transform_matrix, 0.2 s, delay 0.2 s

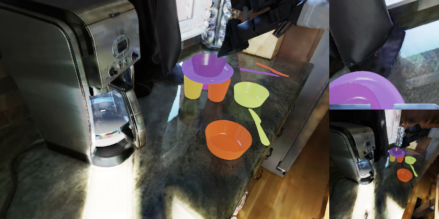R 572 -104 143, 83 0 -56, -16 -96 -24, 0. Camera 271 548 411, 52 -60 -60, -75 -66 2
matrix: 0.539 -0.165 0.826 0.572 -0.292 -0.956 0.000 -0.104 0.790 -0.242 -0.564 0.143; gripper: 0.000

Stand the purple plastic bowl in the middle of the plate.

matrix: 0.533 -0.158 0.832 0.573 -0.290 -0.957 0.004 -0.103 0.795 -0.244 -0.555 0.141
